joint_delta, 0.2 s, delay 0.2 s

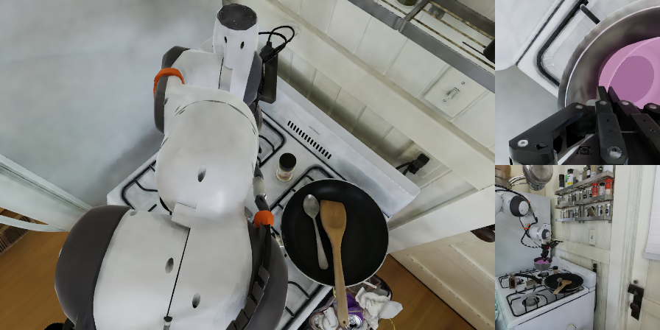R joints 17 36 20 -95 -7 133 -93, 576 409 129, 0 14 -99, -76 -64 -9, 3. Camera 265 33 902, 26 26 -93, 70 -72 -1

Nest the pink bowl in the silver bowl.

R510507490515500495497515
